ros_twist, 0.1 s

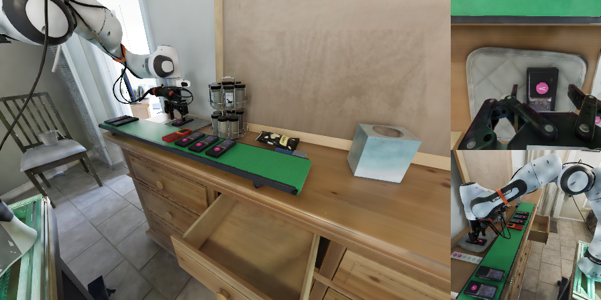R 683 246 38, 0 0 -100, -24 97 1, 80. Camera 250 -611 335, 59 66 -47, 73 -68 -4

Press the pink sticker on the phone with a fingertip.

twist: {linear: {x: -0.010, y: 0.065, z: 0.009}, angular: {x: 0.00, y: 0.00, z: 0.00}}
gripper: {position: 0.080}
